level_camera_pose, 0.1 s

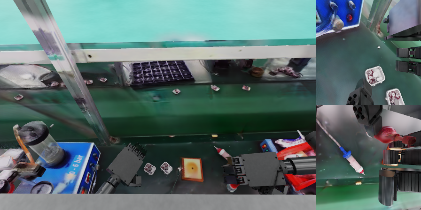R 304 612 175, 5 99 16, 89 3 -46, 18, tips -59 -74 131, -64 -105 129, -33 -101 107, -6 -90 64. L -125 690 249, -22 97 8, 9 -6 99, 72, tips -58 71 137, -71 150 129, -49 176 130, -11 105 32. Base. Camera 755, 0 75 66, 100 0 0
R576653294505599516589503454018t500500500i500500500m500500500r500500500 L469672312478597508509494599072t500500500i500500500m500500500r500500500 B500500500

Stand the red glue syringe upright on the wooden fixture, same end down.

R575653294506599515589502454015 L469672312478597508509494599074
